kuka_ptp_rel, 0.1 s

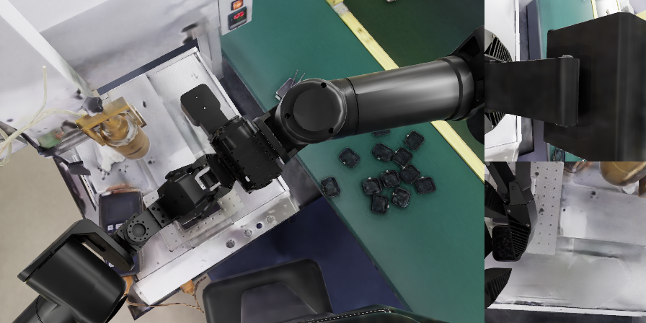R joints -98 -27 96 -113 -164 27 -70, 359 42 135, 16 18 -97, 42 -90 -10, 57. L joints -13 56 -24 -150 39 55 -13, 362 40 125, 44 -72 -54, -89 -39 -22, 38. Camera 208 38 754, 25 -6 -97, -23 -97 0

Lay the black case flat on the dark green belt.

R: PTP_REL {A1 0.14, A2 0.09, A3 0.09, A4 0.09, A5 0.22, A6 -0.03, A7 0.12}
R: GRIP(58.0)
L: GRIP(26.1)
